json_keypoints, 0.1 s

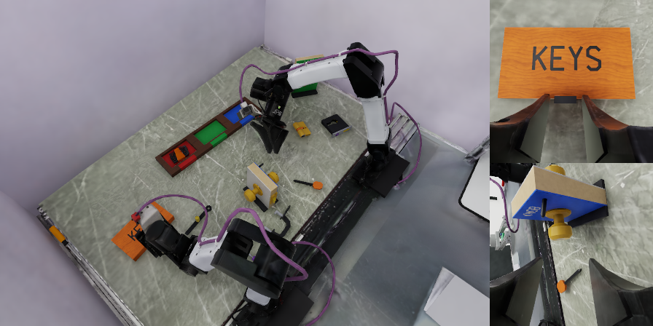R 277 -52 111, -29 86 -42, 58 -20 -79, 57. L 364 388 48, 86 8 -50, 9 -100 -1, 39. Camera -47 446 939, 36 -41 -84, -75 -67 0
{"right": {"points": [311.3, -155.1, 161.8, 254.8, -44.4, 141.1, 299.4, -59.5, 80.6]}, "left": {"points": [260.8, 378.4, 107.9, 366.9, 358.6, 47.8, 361.7, 417.4, 48.2]}}

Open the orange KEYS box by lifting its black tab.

{"right": {"points": [311.3, -155.1, 161.8, 254.8, -44.5, 141.0, 299.4, -59.5, 80.7]}, "left": {"points": [260.8, 378.8, 108.5, 366.8, 361.7, 48.4, 361.9, 415.4, 48.8]}}
